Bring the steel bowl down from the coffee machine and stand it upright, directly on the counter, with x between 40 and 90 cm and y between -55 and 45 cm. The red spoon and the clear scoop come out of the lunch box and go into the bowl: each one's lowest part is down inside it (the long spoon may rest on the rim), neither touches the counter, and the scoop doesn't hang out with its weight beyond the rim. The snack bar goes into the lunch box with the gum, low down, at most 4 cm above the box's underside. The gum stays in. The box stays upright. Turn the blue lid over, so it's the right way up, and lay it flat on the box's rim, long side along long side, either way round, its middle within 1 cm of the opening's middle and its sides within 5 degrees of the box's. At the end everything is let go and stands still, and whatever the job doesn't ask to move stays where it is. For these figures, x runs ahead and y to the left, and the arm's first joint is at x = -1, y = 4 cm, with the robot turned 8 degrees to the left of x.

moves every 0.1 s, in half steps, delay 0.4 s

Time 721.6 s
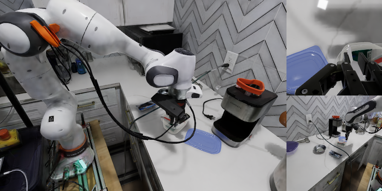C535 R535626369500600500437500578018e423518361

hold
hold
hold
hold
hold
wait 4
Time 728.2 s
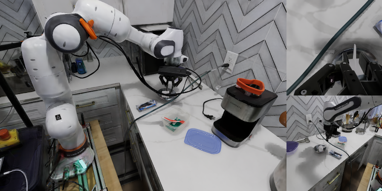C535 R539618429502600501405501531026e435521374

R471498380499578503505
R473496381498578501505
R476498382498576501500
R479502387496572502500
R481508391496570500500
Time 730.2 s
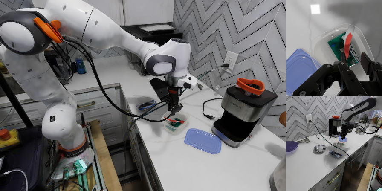C535 R534621383500600501472499596032e421518362

hold
hold
hold
R501516502501494502500
R501530502501490502500
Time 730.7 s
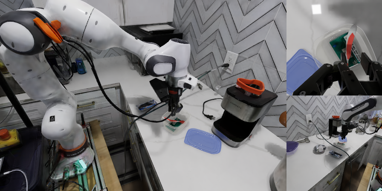C535 R534621382500600500473500596032e421518363

R501546502501490502500
R502558504501492502500
R502562504501494502500
R504562503501494502500
R504552503501494502500
R504544503501494502500
R502528504
R502516504
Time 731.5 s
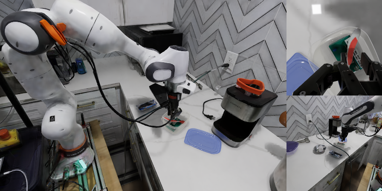C535 R534629382500600500472500596032e424518363

R502506504
R502502504
R502502504502494499468
R502502504502496499468
R501502502503498501471
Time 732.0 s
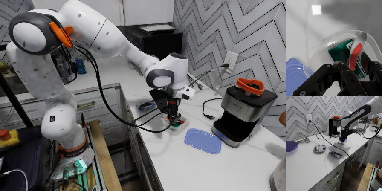C535 R534635382500600499471501596032e427519364

R499502503503500501481
R499502503503500501488
R499502503503500501488
R499502503503500501488
hold
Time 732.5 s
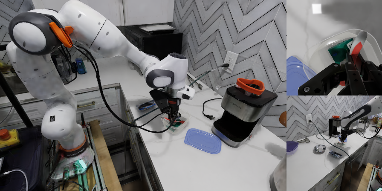C535 R534635382500600499469501595013e427519364

hold
hold
hold
hold
hold
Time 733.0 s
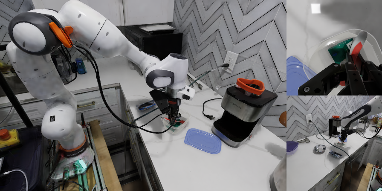C535 R534635383500600500469500595012e427519364

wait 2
R500484500
R500468500
R500430500
R500394500
R496376513498504501490
R489372528498506501490
R479404569498514501490
R472436604498522501490
R468466635496526502490
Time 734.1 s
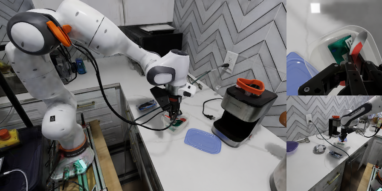C535 R535630384500600501468499595012e425518364

R466482650497530504490
R468488653496532505490
R472490653496532505490
R479492652496534505490
R481492653496534505490
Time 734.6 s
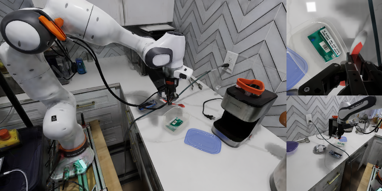C535 R532618400502600502475499597012e421518365

R484492654496534505490
R484492654496534505490
R491498641495532503490
R495504628495528503490
R509518592492524502490
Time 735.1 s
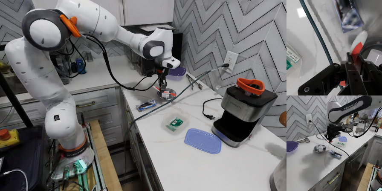C535 R525618431501600502490498600012e425519371

R518532562491520500490
R531548529491514500490
R538558508492510497490
R540554500494508496490
R538546494495508494490
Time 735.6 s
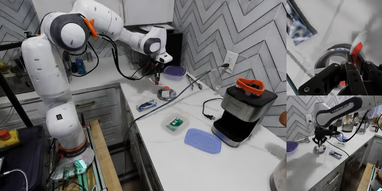C535 R521622457499600504505496600012e434522379

R533530494495506494490
R529516492495506494490
R523502493495506494490
R519496493495506496490
R519492493495506496490
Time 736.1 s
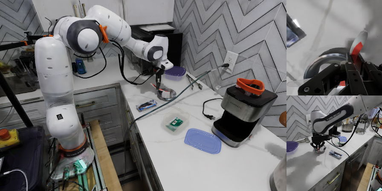C535 R524634460497600502508498600012e441526384

R517490494495506496490
R516490492495506496490
R516490492495506496490
R515490495495504496490
R512492496
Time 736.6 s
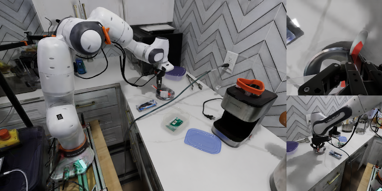C535 R525636460497600502508498600012e443527384

R504494498
hold
R495498498
R495500498
R496500497
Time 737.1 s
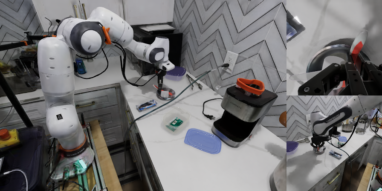C535 R527636460500600501510499599012e443527384

hold
R499500498500500500516
R499500498500500500516
R500500500500500500516
R500500500500500500507
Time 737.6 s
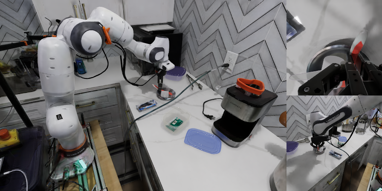C535 R527635460500600500510500599012e443527384

hold
hold
hold
hold
hold
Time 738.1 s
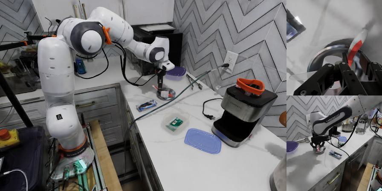C535 R527635459500600500510500599029e443527384

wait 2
R500484500
R500468500
R495438494500496500500
R489414488
R468416458502480499510
R447430431502466499510
R422458394503450501520
R400482369504440503512
R385496354504436503522
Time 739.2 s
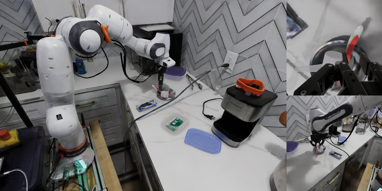C535 R527629459500600499510501600029e441526383

R381500350507434501512
R390508363509438500519
R400516378512444496511
R428538415512460496509
R450558449512472496500
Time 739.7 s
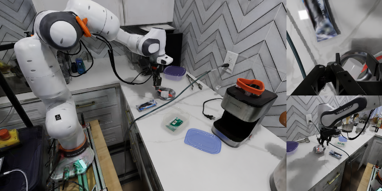C535 R517622441498600496479504598054e427520374

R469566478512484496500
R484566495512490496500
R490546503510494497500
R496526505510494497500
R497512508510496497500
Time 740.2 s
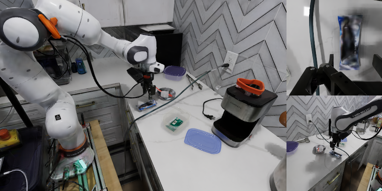C535 R504626423498600495454503589070e411517364

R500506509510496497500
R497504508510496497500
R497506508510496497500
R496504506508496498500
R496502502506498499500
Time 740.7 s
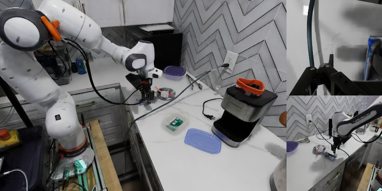C535 R502633421499600496453503588070e411517364

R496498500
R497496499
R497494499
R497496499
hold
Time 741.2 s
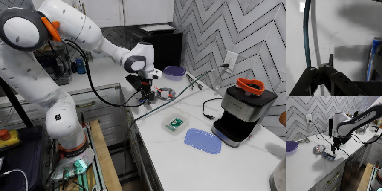C535 R503634423500600499451500587070e411517364

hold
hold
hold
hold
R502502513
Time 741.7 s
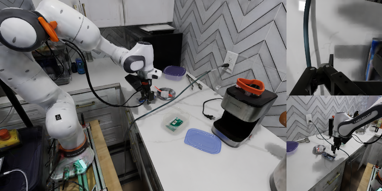C535 R502633423500600500451500587070e410517363

R503502523
R504504552
R508504577
R513508597498504501500
R515512605498506501500
R518524589498508501500
R520534571498508501500
R519544546496506502500
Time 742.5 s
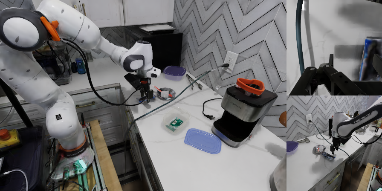C535 R501633427501600501449500586070e411517364

R519548529496506502500
R516544519496506500500
R516538514
R514524511
R512514510
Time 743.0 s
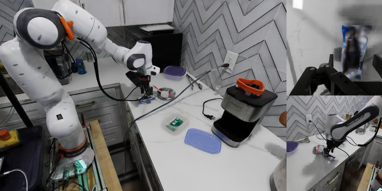C535 R501637439500600501450499587070e418518370

R512508510
R511504508
R513504507496502497460
R513504507496502497460
R511504508496502497460
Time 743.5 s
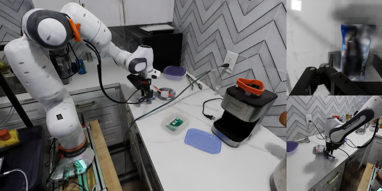C535 R502642440499600501451498587070e422519372

R510504506497502499460
R506504504500502500460
R504504500500500500460
R503504496500500500460
R500504496500500500460
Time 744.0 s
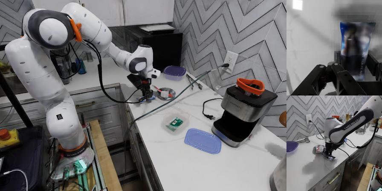C535 R502642441500600500452500588047e422519373

R500504496
R500504496
R498504496
R498504496
R498504496
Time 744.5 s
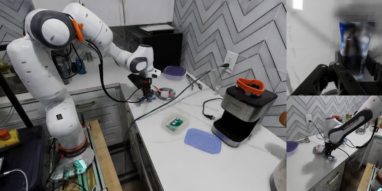C535 R503642442500600500453500588044e423519373

R498504496
R498504496
R498504496
R496504497
R496504497
R496504497
R496504497
R496504497
R496502497
R496502497
R496502497
R496502497
R498486487
R503470479
R506436459
R509402442
R511376429
R513362424501494502490
R526378415501488502490
R539402409503484501490
R555434400502480504490
R567456394502478504490
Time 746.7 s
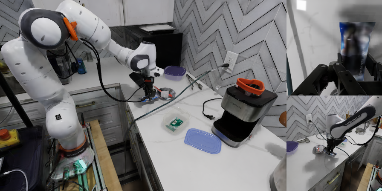C535 R507635434501600499454501589044e420518370

R575468392500476504490
R582472391500474504490
R585474394500474504490
R588476395500472504490
R588476399500474504490
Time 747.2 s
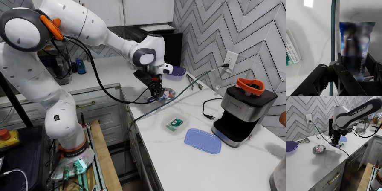C535 R517624415502600500447501585044e415517364

R587476402500474504490
R572474421500480504490
R559474439500484504490
R536472470502490504490
R519472493502492504490
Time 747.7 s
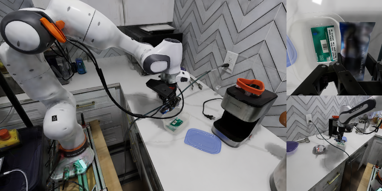C535 R533624393502600500436501577044e421518364

R507470505502494504490
R501468511502494504490
R500468509502494504490
R500468509502494504490
R500472509
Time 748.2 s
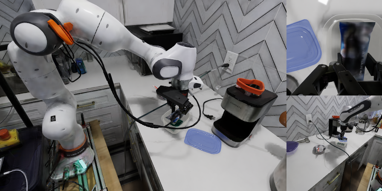C535 R541625382501600499432502573044e428519364

R498480510
R496490506
R496498505
R496502502
R496502502
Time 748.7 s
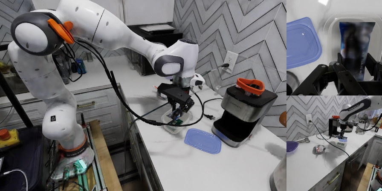C535 R542622382500600499430501571044e428519364

R496502502
R496502502
hold
hold
hold
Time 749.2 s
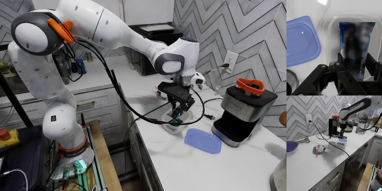C535 R542621383500600499430500571044e428519364

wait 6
R499512498
R499526498
R499540498
R504550498
R506556499
R511558499
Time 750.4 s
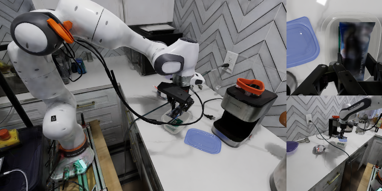C535 R541621383499600500430500571044e428519364

R513560500
R516558501
R518550500
R516544501
R516530501
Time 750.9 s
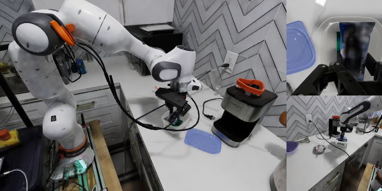C535 R539629383499600500430499571044e429519365

R516520501
R516512501
R516510501
R513510500
R511506499
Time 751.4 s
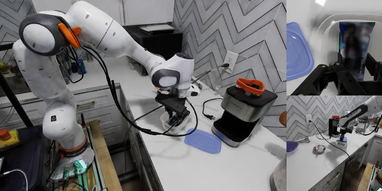C535 R539636383499600500430499571044e432520365

R506504499
R506504499
R506504499
R504504500
R504502498
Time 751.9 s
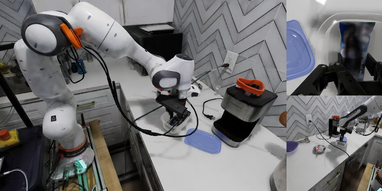C535 R540636383500600500430500571044e433520366

hold
hold
hold
hold
hold
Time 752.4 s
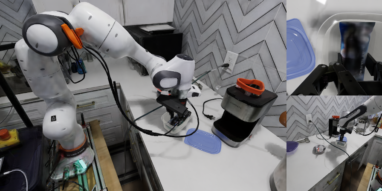C535 R541637383500600500430500571044e433520366

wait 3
R497502499500500500514
R497502499500500500511
R497502499500500500511
R497500499500500500505
R499492503
R500488504
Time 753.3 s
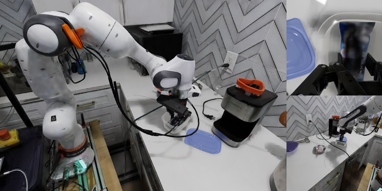C535 R541637383500600500430500571047e434520366

R500486504
R500486504
R500488504
R497492504
R497496504
R496484502
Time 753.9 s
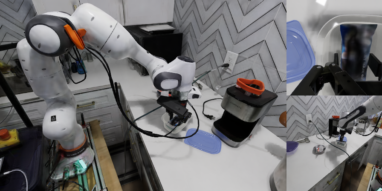C535 R541638382499600499430500571055e435521366

R496472500
R497440499503498501500
R498412496
R518410486510494497494
R537420475518490491494
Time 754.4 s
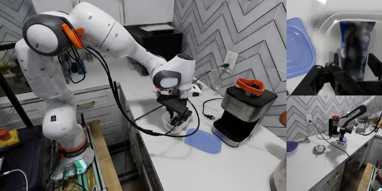C535 R542636383501600500430501571055e433520366

R562452459528482484488
R583480447535476480493
R602498441540474473487
R615508439541472470493
R619520444538472469488
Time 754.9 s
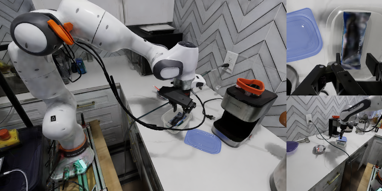C535 R545622383506600507427500568048e429519364

R620526450536472470494
R604550474529476474493
R583570496526478480500
R558588518520482487500
R542594530516484492500
